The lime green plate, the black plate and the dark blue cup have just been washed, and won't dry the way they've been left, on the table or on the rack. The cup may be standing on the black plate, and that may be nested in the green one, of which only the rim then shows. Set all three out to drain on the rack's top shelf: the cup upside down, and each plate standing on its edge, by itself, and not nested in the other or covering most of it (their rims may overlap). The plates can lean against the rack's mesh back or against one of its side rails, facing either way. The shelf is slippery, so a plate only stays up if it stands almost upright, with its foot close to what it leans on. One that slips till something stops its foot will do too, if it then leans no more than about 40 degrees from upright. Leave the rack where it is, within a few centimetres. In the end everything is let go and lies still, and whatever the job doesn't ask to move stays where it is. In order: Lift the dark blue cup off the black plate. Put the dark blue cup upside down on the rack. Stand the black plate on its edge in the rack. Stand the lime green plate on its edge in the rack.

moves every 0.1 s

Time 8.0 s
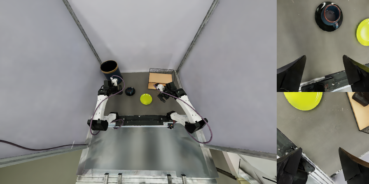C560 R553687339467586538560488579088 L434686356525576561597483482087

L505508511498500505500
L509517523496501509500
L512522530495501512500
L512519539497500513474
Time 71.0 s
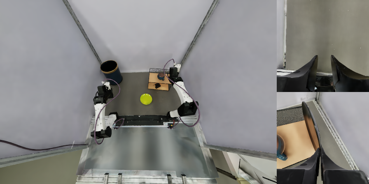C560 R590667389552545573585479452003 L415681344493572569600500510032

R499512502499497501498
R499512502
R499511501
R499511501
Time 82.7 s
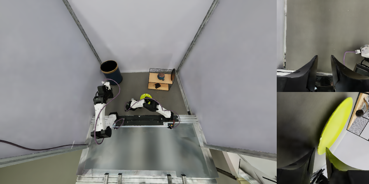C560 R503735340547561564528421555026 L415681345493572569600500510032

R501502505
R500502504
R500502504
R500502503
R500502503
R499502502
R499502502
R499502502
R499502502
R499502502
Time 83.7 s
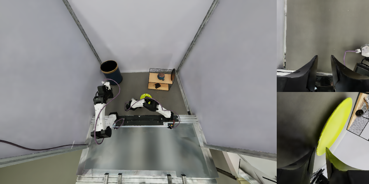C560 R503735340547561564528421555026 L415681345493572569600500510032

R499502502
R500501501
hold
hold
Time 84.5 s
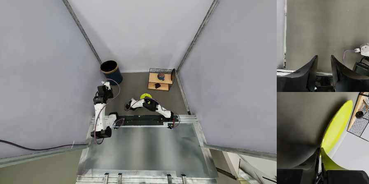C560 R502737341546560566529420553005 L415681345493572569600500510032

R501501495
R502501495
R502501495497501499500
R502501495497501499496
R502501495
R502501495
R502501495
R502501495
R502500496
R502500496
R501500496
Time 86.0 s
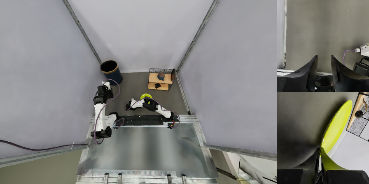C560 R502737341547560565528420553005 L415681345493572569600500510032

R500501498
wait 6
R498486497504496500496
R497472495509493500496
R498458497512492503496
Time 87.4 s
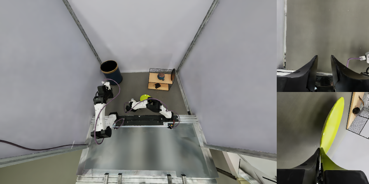C560 R502726336538564567535423553003 L415681345493572569600500510032

R508434529515502517498
R510433529515502517498
R513431526515502516498
R517423524515503519498
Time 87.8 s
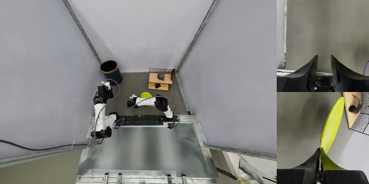C560 R504713339529569566553431549003 L415681345493572569600500510032

R515430523515502515498
R518424523516502516498
R522423523515503516498
R525418523514504518498
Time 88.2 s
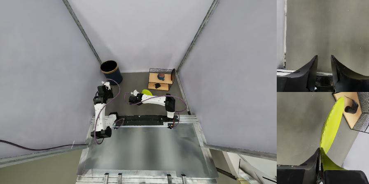C560 R506699340517573566568442546003 L415681345493572569600500510032

R523428523515503514498
R523422524516504516498
R523422526516504517498
R519436524514504513498
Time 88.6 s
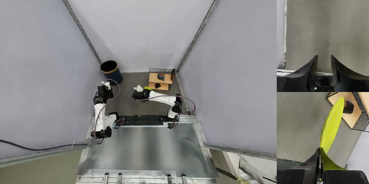C560 R510684342507575566577454543003 L415681345493572569600500510032

R522429526515505516498
R526428529515506518498
R528424533515506522498
R526434530515506518498
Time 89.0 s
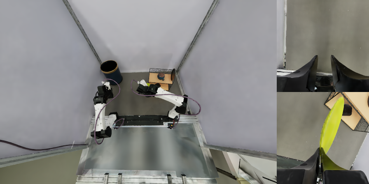C560 R515673346498575566585467540003 L415681345493572569600500510032

R525436534516506520498
R522439537516505522498
R521443547516506525498
R524441555517507528498
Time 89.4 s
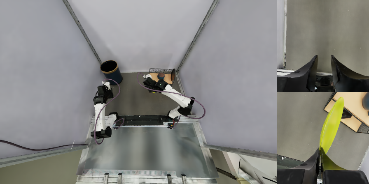C560 R521666353488575565592483537003 L415681345493572569600500510032

R517446544518506522498
R509452532518503516498
R507458535518503516498
R511459546518504520498
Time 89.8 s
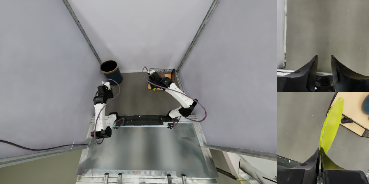C560 R523663359479574564593495536003 L415681345493572569600500510032

R516459550518507520498
R520464555519508519498
R514468554519506519498
R511471555519504519498
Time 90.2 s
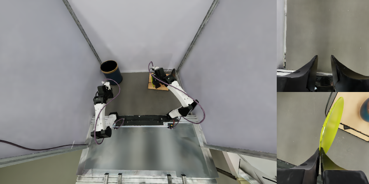C560 R527663371470570565595513530003 L415681345493572569600500510032

R511468548519505515498
R509468546520505512498
R506470543519505510498
R506474541518504509498
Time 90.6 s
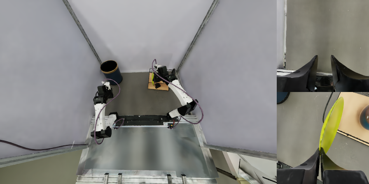C560 R529664377464566566593522529003 L415681345493572569600500510032

R509475541517506508498
R511473539518507507498
R511472535518507505498
R511473532517507505498
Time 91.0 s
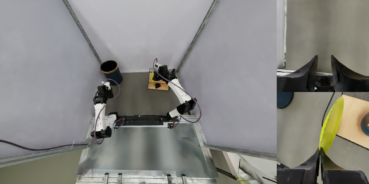C560 R529665383460563567592528529003 L415681345493572569600500510032

R511474531516507504498
R512475531516508504498
R512476531515508504498
R512476528515508503498
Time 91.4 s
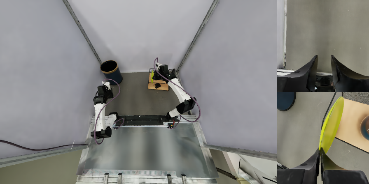C560 R529665386457561567590531530003 L415681345493572569600500510032

R512476525515508502498
R512476523515508501498
R512476521514508501498
R512476521514508500498
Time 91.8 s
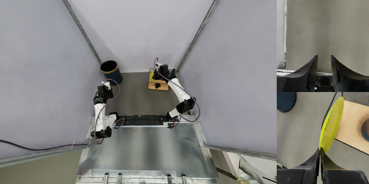C560 R529665387457560568590531530003 L415681345493572569600500510032

R513475520514508500498
R512476520514508500498
R510476518513507501498
R507477515512505501498
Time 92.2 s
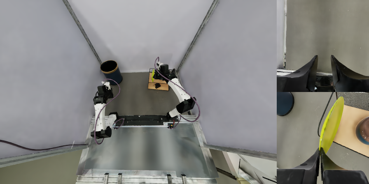C560 R531664390460557571592530527003 L415681345493572569600500510032

R503478511510503501498
R501481507508502501498
R500485503506501501498
R499488500504500501498
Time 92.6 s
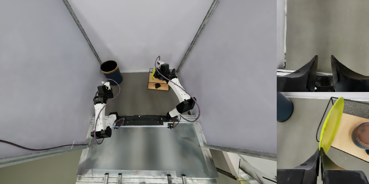C560 R532662392462553576592528526003 L415681345493572569600500510032

R499490498503499501498
R499494498
R499498499
R498501500
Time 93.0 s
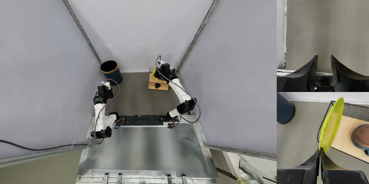C560 R532659392462551578592528526003 L415681345493572569600500510032

R498502500
R498502500
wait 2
R493506505
R488510509499501500498
R486513511
R483515513
R485515513
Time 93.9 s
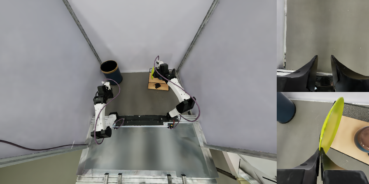C560 R529661394461551577592528528003 L415681345493572569600500510032

R488513512498503500498
R490511511498503500498
R491510510499503500498
R491508509
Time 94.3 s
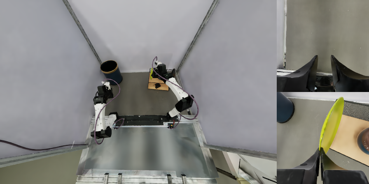C560 R527664395462552576592528527003 L415681345493572569600500510032

R490506508
R491506507
R492507506
R495508505
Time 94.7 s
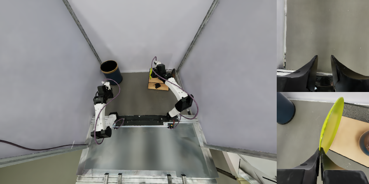C560 R525664396462551577592527527003 L415681345493572569600500510032

R497508505498502501498
R497508504
R496508504
R497507503
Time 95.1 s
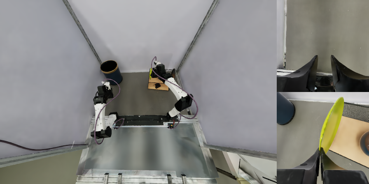C560 R525665397462551577592528526003 L415681345493572569600500510032

R498505502
hold
hold
hold
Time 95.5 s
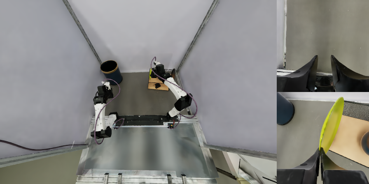C560 R524666397463552577592529525003 L415681345493572569600500510032

hold
R500501499
R500502500
R500502500
R500503499
R500503499
R500504498
R500504498
R501504498
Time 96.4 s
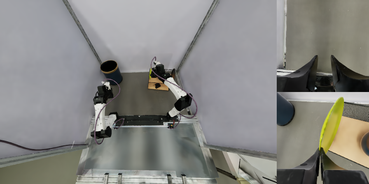C560 R524666398463551577592529525003 L415681345493572569600500510032

R500503498
R500502498
R500501498
R501501498
R500501498
R501501498
R500501498
R500501498
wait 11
R501501499499500499524
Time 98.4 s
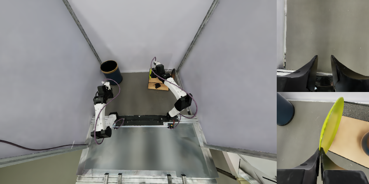C560 R524666398463551577592529525003 L415681345493572569600500510032

R501501499499500499524
R501501499499500499521
R501502500
R502502500
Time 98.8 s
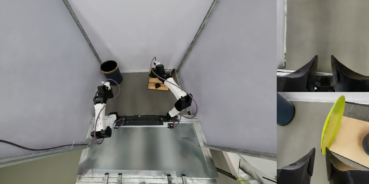C560 R524666397463551577592529526026 L415681345493572569600500510032

R501502500
R501502500
hold
hold
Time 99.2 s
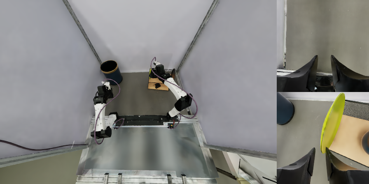C560 R524667397463552577592529525026 L415681345493572569600500510032

hold
R500499502
R500499502
R500499502
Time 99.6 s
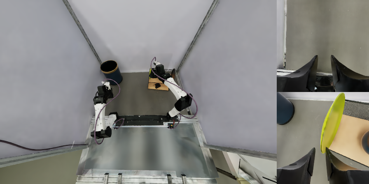C560 R524666397463552577592529525026 L415681345493572569600500510032

R500500502
R500500502
R500501502
R500502502
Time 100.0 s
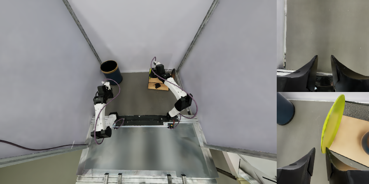C560 R524666397463552577592529525026 L415681345493572569600500510032

R500503501
R501502501
R501502501
R500502501
R500502501
R500502501
hold
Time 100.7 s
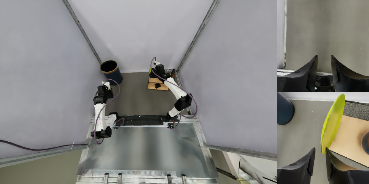C560 R524666397463552577592528525026 L415681345493572569600500510032

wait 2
R504496493
R507491486
R512485476
R515481469
R516478466
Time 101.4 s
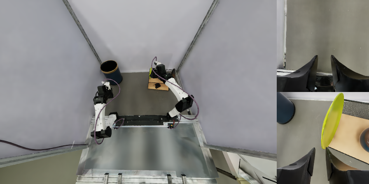C560 R526662393463551577592529526026 L415681345493572569600500510032

R513487473
R511496477
R509504480497500499500
R509506481496500498500
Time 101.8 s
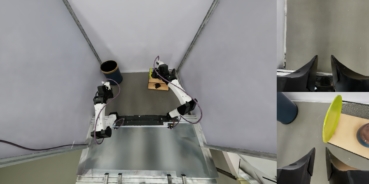C560 R528658388462550578592529526026 L415681345493572569600500510032

R509503480497500499500
R508499482
R508499483
R508500483
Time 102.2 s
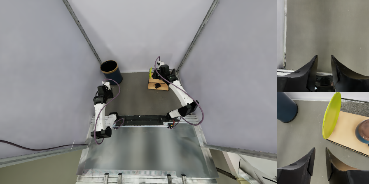C560 R529656385462550578592529526026 L415681345493572569600500510032

R507501484
R506502485
R505503488
R504504490
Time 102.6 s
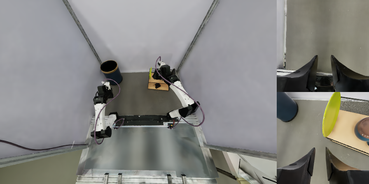C560 R530655384462550578592529526026 L415681345493572569600500510032

R504505491
R504505492
R504505492
R503504493
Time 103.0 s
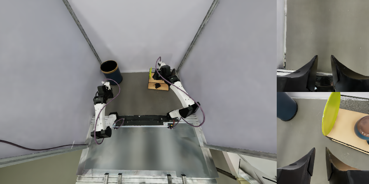C560 R531656382462551578592529526026 L415681345493572569600500510032

R501503495
R500502498
R500503500
R500502500
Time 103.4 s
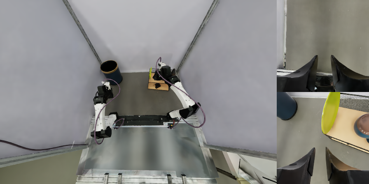C560 R531656381463551577592529526026 L415681345493572569600500510032

hold
hold
hold
hold
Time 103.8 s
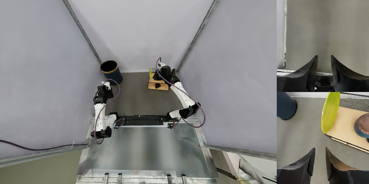C560 R531656381463551577592529526026 L415681345493572569600500510032

hold
hold
hold
hold
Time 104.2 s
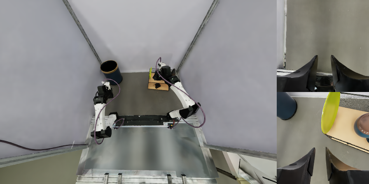C560 R531656381463551577592529526026 L415681345493572569600500510032

hold
hold
hold
hold
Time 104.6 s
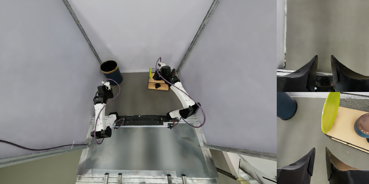C560 R531656381463551577592529526026 L415681345493572569600500510032

done
